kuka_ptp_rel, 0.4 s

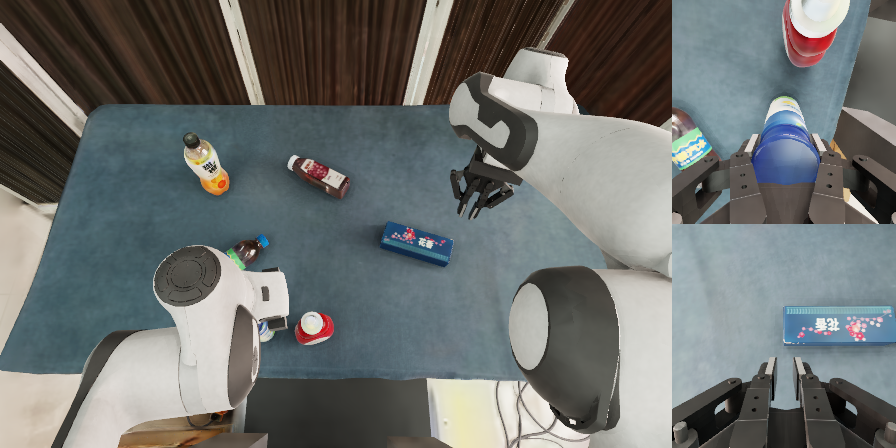R joints -5 34 -2 -94 6 101 142, 563 -311 121, -43 13 -89, 31 95 0, 16. L joints 27 -34 -54 -164 -39 135 42, 319 132 151, 1 1 -100, -98 -18 -1, 43. Camera 213 -26 863, 39 0 -92, 1 -100 0

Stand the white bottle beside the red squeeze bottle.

R: GRIP(16.0)
L: PTP_REL {A1 0.26, A2 0.21, A3 -0.07, A4 0.19, A5 -0.09, A6 -0.32, A7 0.25}
L: GRIP(1.9)
